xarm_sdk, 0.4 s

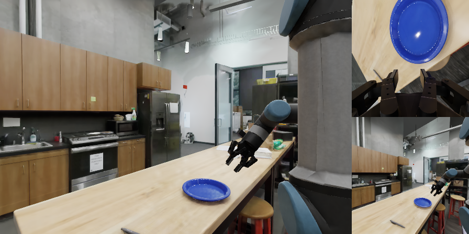R 403 -251 157, 43 48 -77, -57 -51 -64, 39. Camera 162 468 386, 61 -79 -4, -79 -61 2
arm.set_servo_cartesian([403.3, -250.8, 156.7, -140.3, 3.2, -45.5])
arm.set_gripper_position(394)

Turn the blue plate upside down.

arm.set_servo_cartesian([403.7, -331.0, 94.3, -130.0, 0.4, -47.8])
arm.set_gripper_position(343)
